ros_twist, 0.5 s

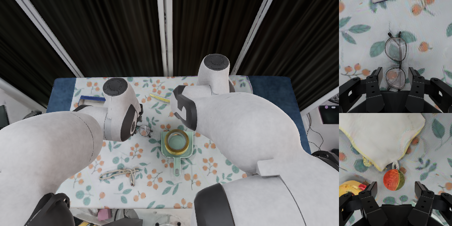R 568 -152 74, -1 0 -100, -84 -54 1, 66. L 493 125 55, 0 0 -100, 96 -29 0, 46. Camera 215 -59 876, 38 5 -92, 5 -100 -4

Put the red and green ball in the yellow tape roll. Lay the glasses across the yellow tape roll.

right_twist: {linear: {x: 0.000, y: 0.000, z: -0.002}, angular: {x: -0.01, y: 0.00, z: 0.00}}
right_gripper: {position: 0.066}
left_twist: {linear: {x: 0.000, y: 0.000, z: 0.000}, angular: {x: 0.00, y: 0.00, z: 0.00}}
left_gripper: {position: 0.046}
